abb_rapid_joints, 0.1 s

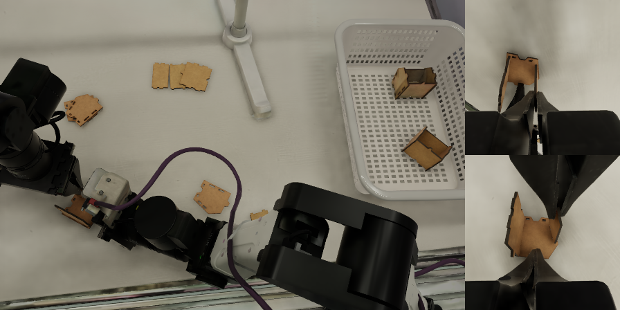R joints 69 123 49 56 1 0, 189 168 21, 36 88 -31, 92 -38 1, 0. L joints -18 86 53 -57 -2 -96, 223 203 58, 0 3 -100, 98 -21 0, 2. Camera 21 5 719, 37 -9 -93, -2 -100 9
T_ROB_R: MoveAbsJ [68.6,122.7,48.5,56.4,1.3,-0.3], vmax, fine, tool0;
T_ROB_R: g_MoveTo 0.0;
T_ROB_L: MoveAbsJ [-18.2,86.1,52.7,-56.8,-2.1,-95.7], vmax, fine, tool0;
T_ROB_L: g_MoveTo 2.4;

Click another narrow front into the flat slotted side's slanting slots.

T_ROB_R: MoveAbsJ [68.7,122.9,48.2,54.8,1.3,-0.2], vmax, fine, tool0;
T_ROB_L: MoveAbsJ [-18.8,84.8,52.6,-57.3,-2.7,-96.8], vmax, fine, tool0;
T_ROB_L: g_MoveTo 0.0;
